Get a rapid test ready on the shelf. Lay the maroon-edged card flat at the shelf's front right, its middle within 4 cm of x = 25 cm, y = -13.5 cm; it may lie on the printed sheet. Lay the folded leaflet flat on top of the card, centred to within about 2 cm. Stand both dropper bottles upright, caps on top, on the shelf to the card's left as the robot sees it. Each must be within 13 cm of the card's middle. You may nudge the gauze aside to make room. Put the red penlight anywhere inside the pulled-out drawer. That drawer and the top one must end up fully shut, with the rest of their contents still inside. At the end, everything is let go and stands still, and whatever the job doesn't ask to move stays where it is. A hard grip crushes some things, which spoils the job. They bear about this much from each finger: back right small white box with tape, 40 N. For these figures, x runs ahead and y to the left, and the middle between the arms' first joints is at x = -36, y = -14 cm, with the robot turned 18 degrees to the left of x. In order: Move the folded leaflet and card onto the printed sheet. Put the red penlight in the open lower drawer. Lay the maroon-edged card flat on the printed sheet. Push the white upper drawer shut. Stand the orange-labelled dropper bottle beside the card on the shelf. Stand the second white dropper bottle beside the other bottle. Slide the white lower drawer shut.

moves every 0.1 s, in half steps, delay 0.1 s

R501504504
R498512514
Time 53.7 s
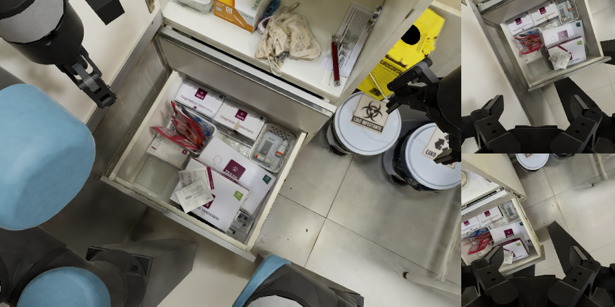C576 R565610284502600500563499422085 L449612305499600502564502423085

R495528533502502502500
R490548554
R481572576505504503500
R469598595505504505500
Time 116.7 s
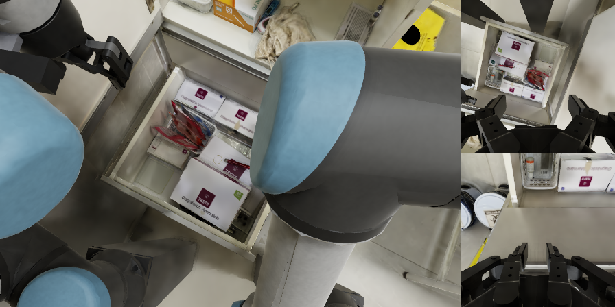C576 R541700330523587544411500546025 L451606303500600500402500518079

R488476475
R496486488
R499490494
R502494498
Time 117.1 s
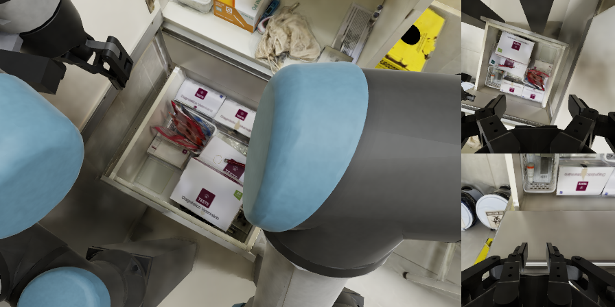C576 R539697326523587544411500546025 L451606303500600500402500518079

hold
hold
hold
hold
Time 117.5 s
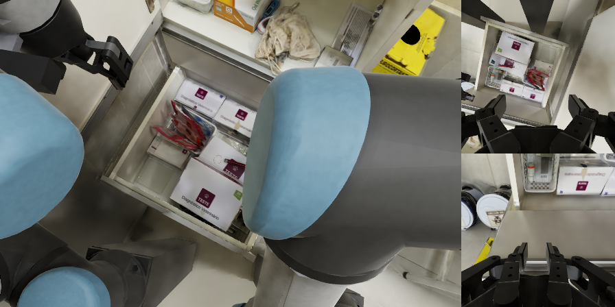C576 R539696325523587544411500546025 L451606303500600500402500518079

hold
R500504502
R499512504499506504500
R499526506499512508500
R497540510498522514500
R496558513497530521500
R492574515495540525500
R490590516494548529500
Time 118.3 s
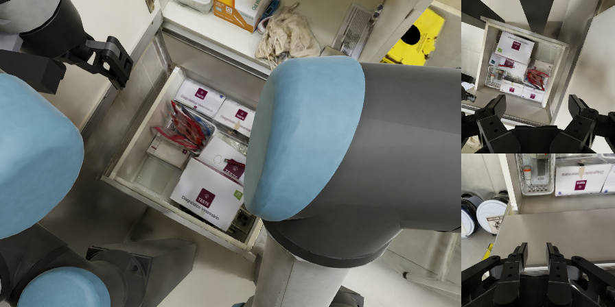C576 R539700326522588542415496553025 L451606303500600500402500518079

R490606516493556533500
R488620514491562536500
R487632510489570538500
R487640506487576538500
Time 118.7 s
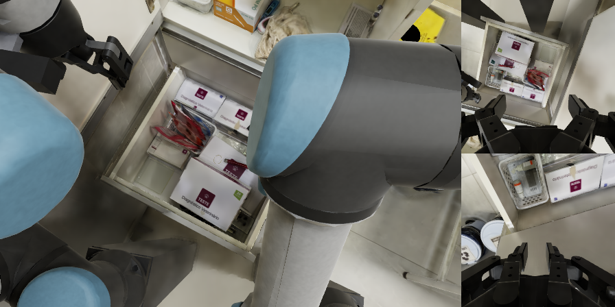C576 R538712328519592535430487570025 L451606303500600500402500518079

R486648500485580538500
R485654496485584538500
R484658490483586537500
R482660484483588535500
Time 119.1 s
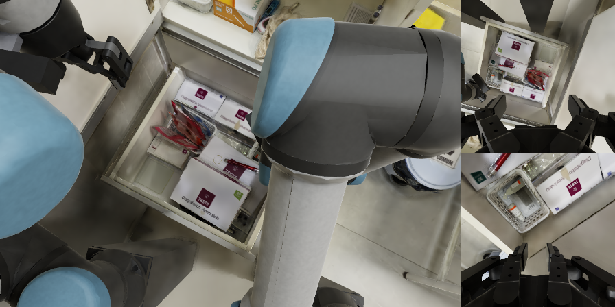C576 R536729329513596525459483589025 L451606303500600500402500518079

R481660479480588531500
R480656473480588527500
R481650468479586525500
R481644464479582521500
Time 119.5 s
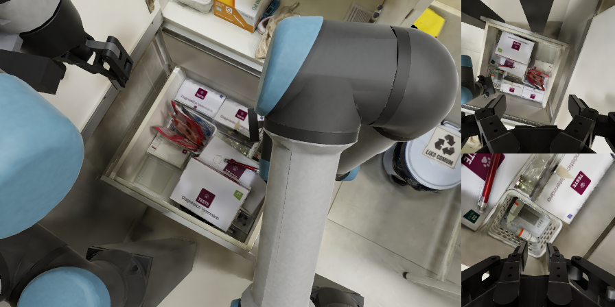C576 R534748327507599514496487599025 L451606303500600500402500518079

R482634462480576519500
R482622462480570515500
R485608464482562513500
R487590467483552510500
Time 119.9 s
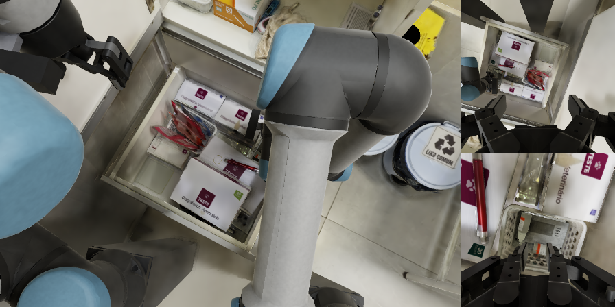C576 R532764323502600504529496596025 L451606303500600500402500518079

R488572471487542508500
R491552477491530505500
R494534485495520505500
R497522490496512503500
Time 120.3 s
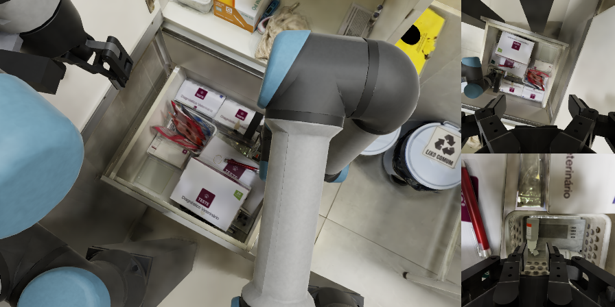C576 R531773320499600498546502589025 L451606303500600500402500518079

R497512494498506502500
R497508496
R497504496
R497504496
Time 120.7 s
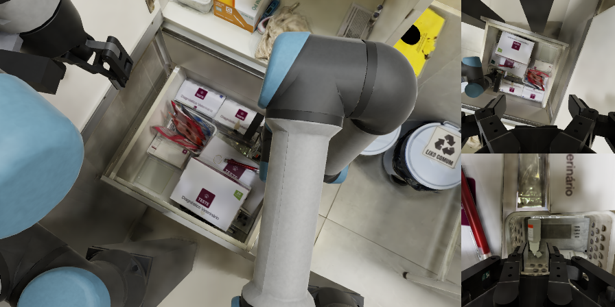C576 R531774319498600497549503587025 L451606303500600500402500518079

hold
hold
hold
hold
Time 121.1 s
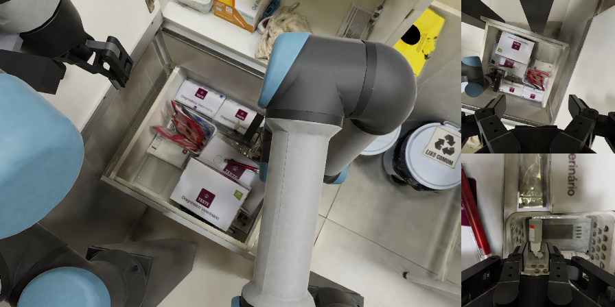C576 R530775318498600497549504587025 L451606303500600500402500518079

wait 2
R500500502500500500478
R500502500498500500478
R500504500498500500478
R498506500
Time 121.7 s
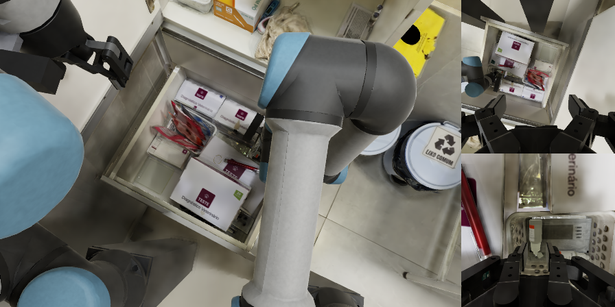C576 R530775319498600497549504587021 L451606303500600500402500518079

R498508500498500500486
R498508498
R498508498
R496508499
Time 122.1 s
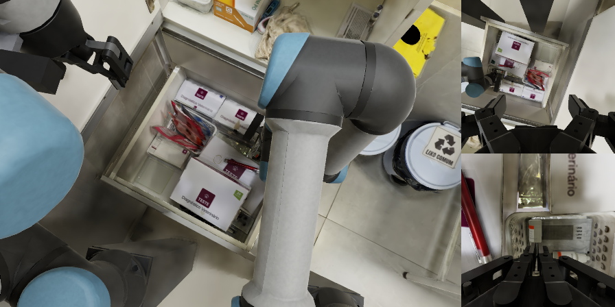C576 R530776319498600496550504587003 L451606303500600500402500518079

R496508499496500501497
R496510499
R495510497
R495510497
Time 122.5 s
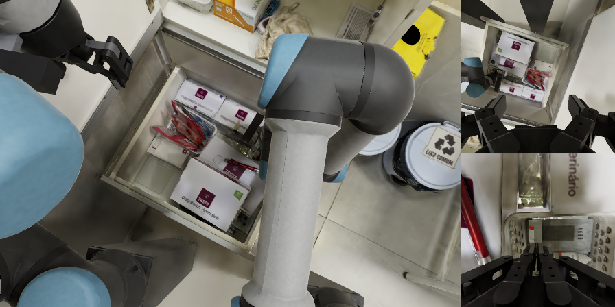C576 R530777319497600496550505587002 L451606303500600500402500518079

R495508497
R495508497498500502500
R495508497
R496508499
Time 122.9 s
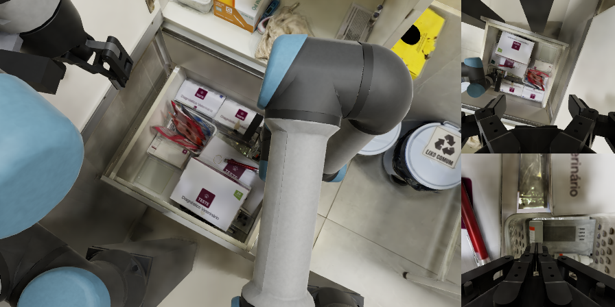C576 R530778319497600495550506587001 L451606303500600500402500518079

R496508499496500503499
R496508499
R496510499
R498510498
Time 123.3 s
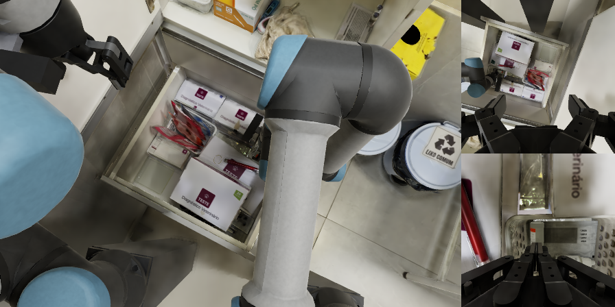C576 R529779318496600494550507586001 L451606303500600500402500518079

R498510498
R497508496
R495508497498500500499
R495508497
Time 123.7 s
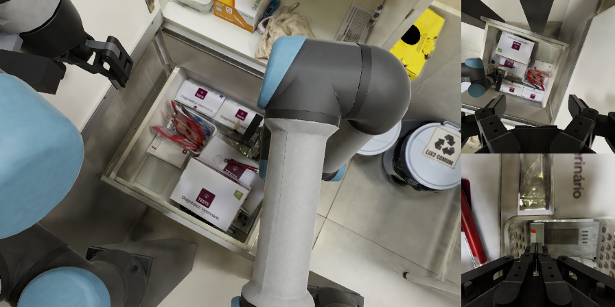C576 R529780318496600493550508586001 L451606303500600500402500518079

R496508499496498503499
R496508499
R496508499
R496510499
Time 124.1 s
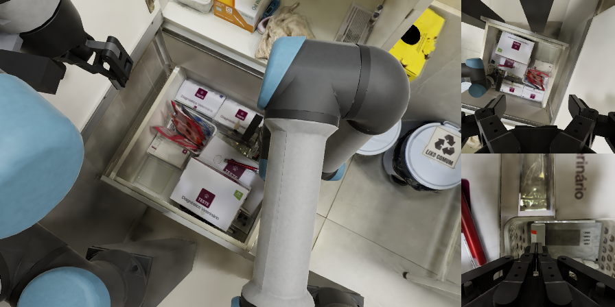C576 R529781318495600492549509586001 L451606303500600500402500518079

R496510499
R498510498498500500499
R497508496
R495508497496500501499
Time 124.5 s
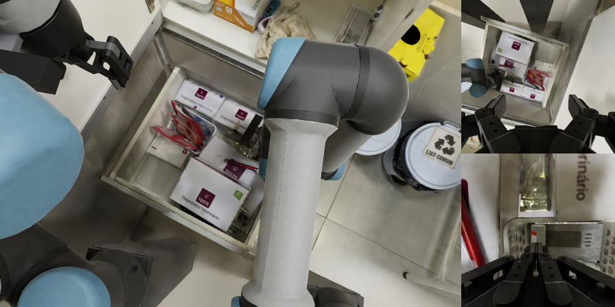C576 R529782318495600492549510587001 L451606303500600500402500518079

R495508497
R495508497
R496508499
R496508499
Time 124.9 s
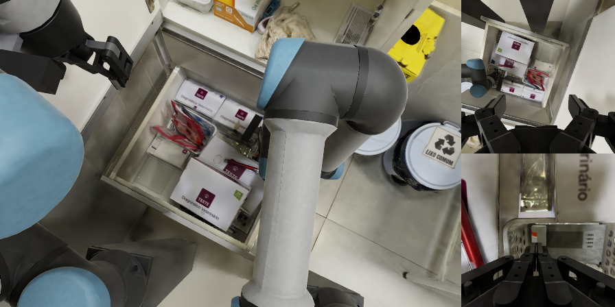C576 R529783318495599491549511586001 L451606303500600500402500518079

R496510499498500502499
R495510497
R495510497496500503499
R495508497
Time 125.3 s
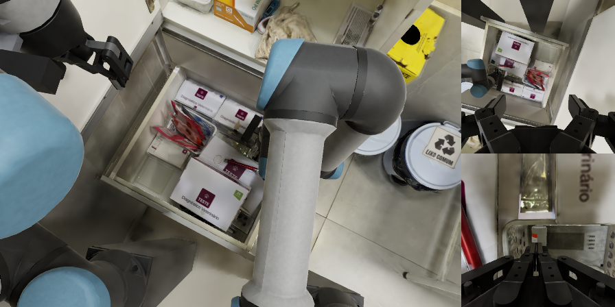C576 R528784318494599490549511586001 L451606303500600500402500518079

R496508499
R496508499
R496508499
R496508499496500501499
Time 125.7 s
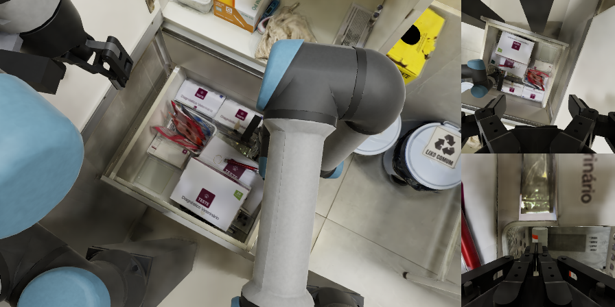C576 R528784318494599489549513586001 L451606303500600500402500518079

R495508497
R495508497
R497508496
R498508498
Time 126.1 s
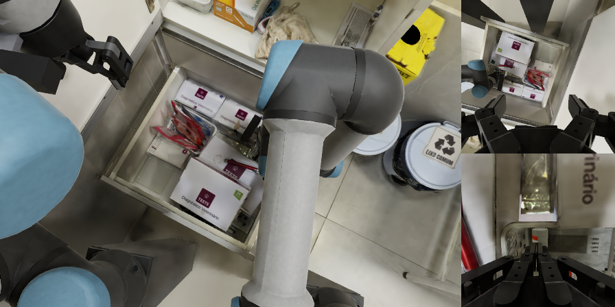C576 R528785318494599488549514586001 L451606303500600500402500518079

R498508498
R498508498
R498508498
R498508498
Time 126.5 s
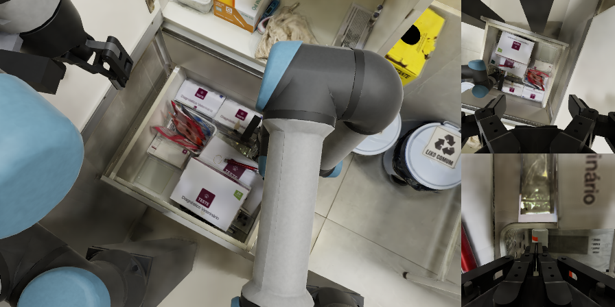C576 R528786318493599488549514586001 L451606303500600500402500518079

R498508498
R498508498
R498508498
R500500500
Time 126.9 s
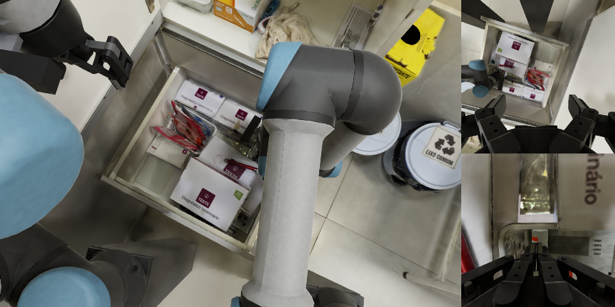C576 R528787318493599488549514586001 L451606303500600500402500518079

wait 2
R500496500
R500494500
R500492500
R500490500
R500490500
R500492500
R500496500
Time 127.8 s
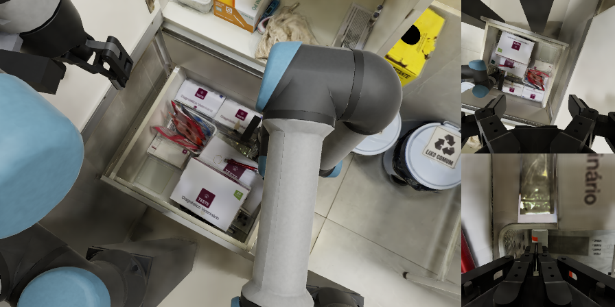C576 R528787318493599487549514586001 L451606303500600500402500518079

R501496504502500500499
R503496508504500497499
R506496513509500495499
R508496517513500492499
R511498521515500492499
R511500519515500492499
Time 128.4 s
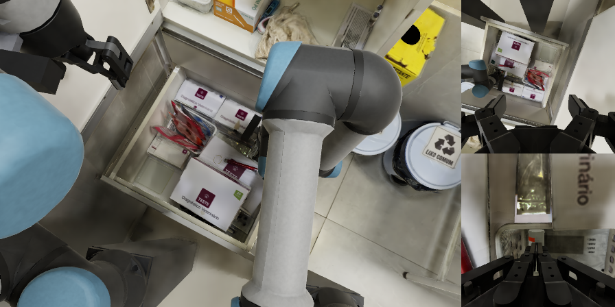C576 R528786319495599491550511586001 L451606303500600500402500518079

R511500519513500492499
R510502517511500492499
R508502511507500495499
R505502507505500495499
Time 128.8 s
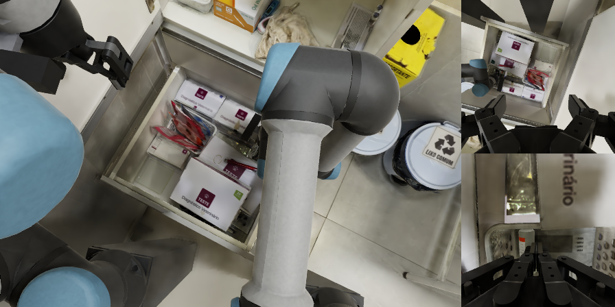C576 R530786322498600496550504586001 L451606303500600500402500518079

R505502505
R502498502
R500494500
R497480494498500500527
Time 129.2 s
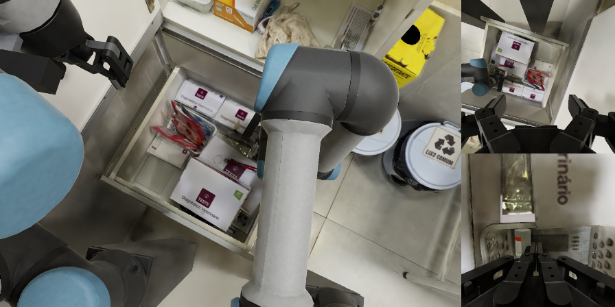C576 R531786323499600498550502586001 L451606303500600500402500518079

R492464489496500503527
R492466489496500503527
R493472493498500502527
R495482495498500500520
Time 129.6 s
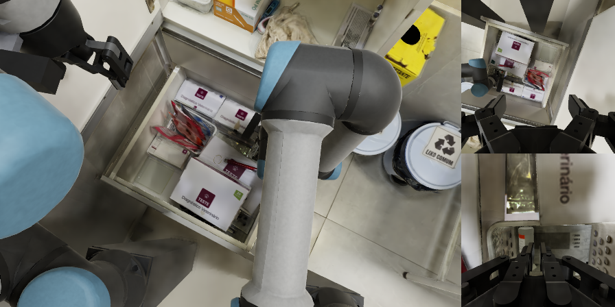C576 R530783322499600497550503586016 L451606303500600500402500518079

R498490498500500500505
R498494500
R498496500
R498496500
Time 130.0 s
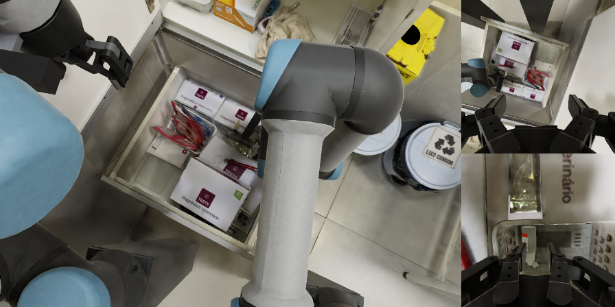C576 R530782321499600497550504586028 L451606303500600500402500518079

hold
hold
hold
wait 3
R499504496498500500475
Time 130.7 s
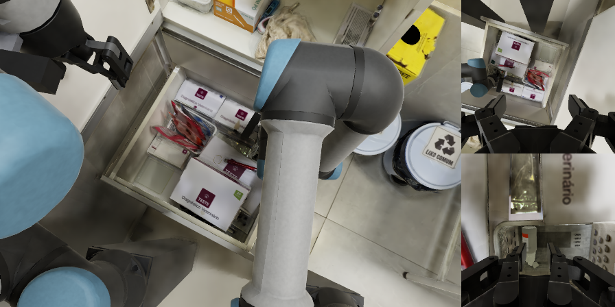C576 R529781322499600497550503586028 L451606303500600500402500518079

R497508494496500503475
R495510491496500503475
R494512489
R494514489496498503483
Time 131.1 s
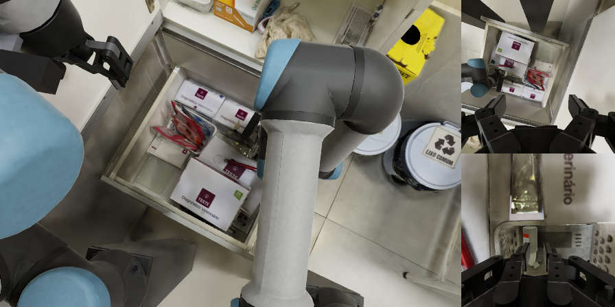C576 R529781321498600496550504586013 L451606303500600500402500518079

R494514487
R494514487494500503500
R492514487
R492514487
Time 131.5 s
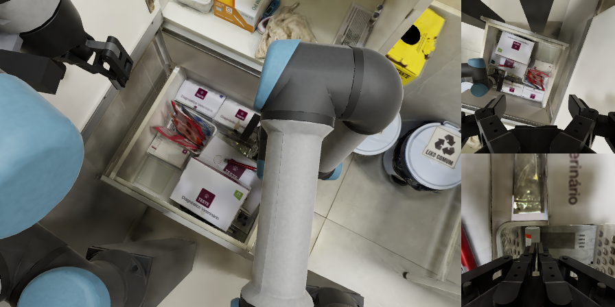C576 R529782320498600495550505586003 L451606303500600500402500518079

R492514489
R494514489496500503497
R494512489
R494512489
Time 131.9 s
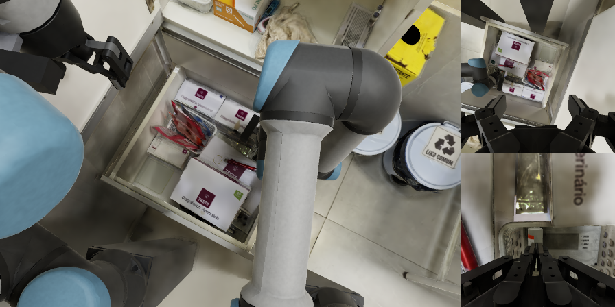C576 R528783319497600494550507586003 L451606303500600500402500518079

R494512489496500503497
R497512490
R497514490
R497514492
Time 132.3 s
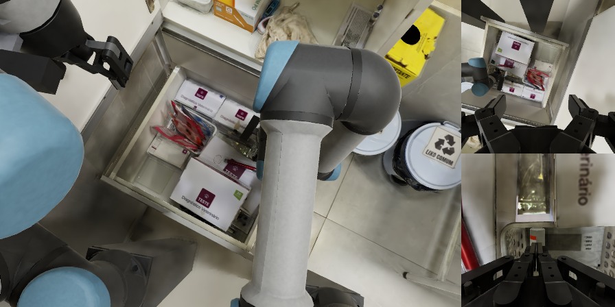C576 R528784319497600493550507586001 L451606303500600500402500518079

R497514492
R497514494
R497514494
R497514494
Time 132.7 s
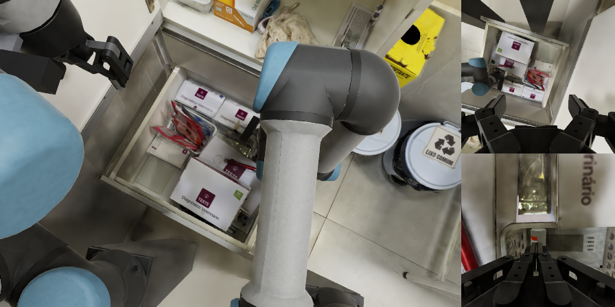C576 R528785318496600493550508586001 L451606303500600500402500518079

R497512494
R497510496
R499508496
R499508496
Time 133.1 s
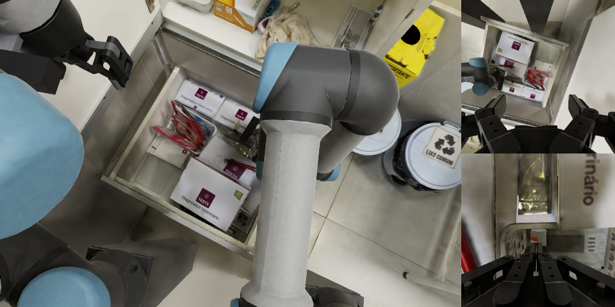C576 R528785318496600493550508586001 L451606303500600500402500518079

R499506496
R499504496
hold
hold
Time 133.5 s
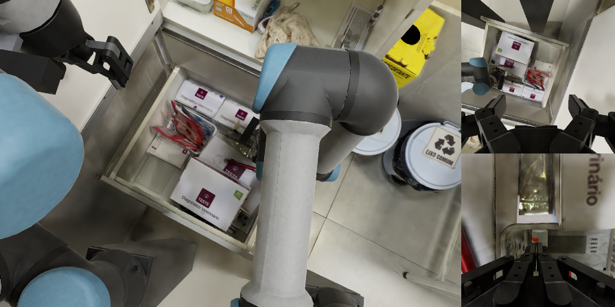C576 R527786318496600492550508586001 L451606303500600500402500518079

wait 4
R500500502
R501502504
R503504504
R503504508502500498499
R505506509
R505506509
R506506511504500497499
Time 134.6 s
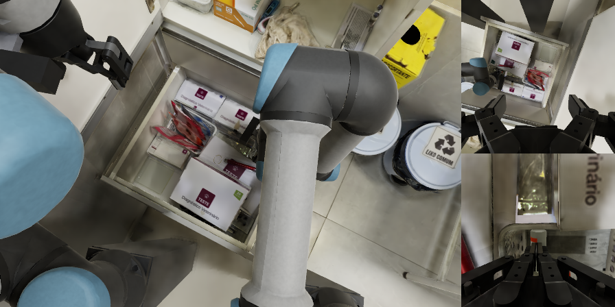C576 R528787318496600493550508586001 L451606303500600500402500518079

R506506511
R506504511506500497499
R507504509506500497499
R507504509506500497499
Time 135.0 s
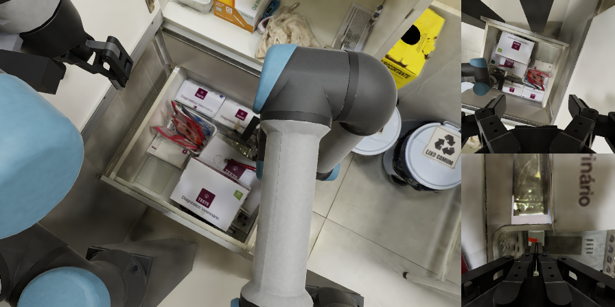C576 R528787320497600494550507586001 L451606303500600500402500518079

R507502509
R507502509
R505502505
R505502505502500498499
